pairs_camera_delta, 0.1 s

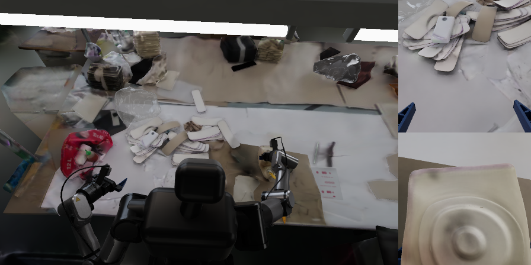R 453 160 1451, -2 4 100, 100 -1 2, 92. L -437 232 1170, 34 -30 89, 91 37 -22, 101. Camera 1362, 1 -56 -83

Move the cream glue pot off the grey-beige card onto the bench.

R: position x=+0 y=+0 z=+0 rotation rx=+0.0 ry=-0.1 rz=+0.0 grip=-36
